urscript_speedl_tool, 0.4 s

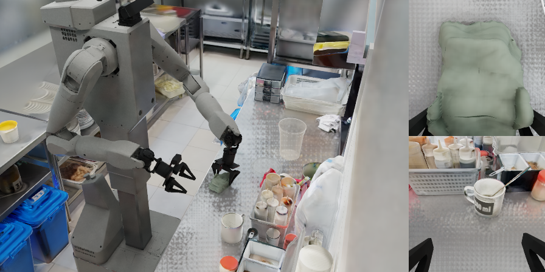R -65 1121 1286, 87 36 -34, -37 0 -93, 89. L 90 1284 1505, -20 94 -28, -80 1 60, 77. Camera 1302, 0 56 83, 100 0 0

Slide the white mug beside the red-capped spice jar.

speedl(in_tool([0.011, 0.012, 0.099, 0.30, -0.31, -0.20]), a=5) # right
rq_move(155) # right
speedl(in_tool([0.015, -0.001, -0.040, 0.00, 0.01, 0.01]), a=5) # left
rq_move(0) # left
